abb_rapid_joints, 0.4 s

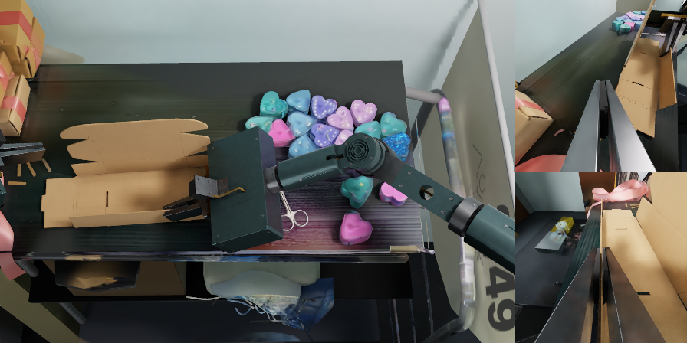R joints -50 86 27 -56 99 48 -77, 427 115 34, -8 86 -50, 100 7 -3, 2. L joints -89 -60 103 -110 -68 59 48, 502 314 76, 39 -72 -57, -88 -48 1, 0. Camera 62 3 947, 42 0 -91, -1 -100 0
T_ROB_R: MoveAbsJ [-50.1,86.4,26.7,-56.4,98.6,47.8,-77.5], vmax, fine, tool0;
T_ROB_R: g_MoveTo 1.6;
T_ROB_L: MoveAbsJ [-89.5,-60.0,102.9,-109.8,-68.0,59.4,47.8], vmax, fine, tool0;
T_ROB_L: g_MoveTo 0.0;

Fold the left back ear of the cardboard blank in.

T_ROB_R: MoveAbsJ [-50.1,86.4,26.5,-56.2,98.4,47.8,-77.6], vmax, fine, tool0;
T_ROB_R: g_MoveTo 0.0;
T_ROB_L: MoveAbsJ [-90.5,-61.8,105.2,-107.1,-66.2,58.1,48.3], vmax, fine, tool0;
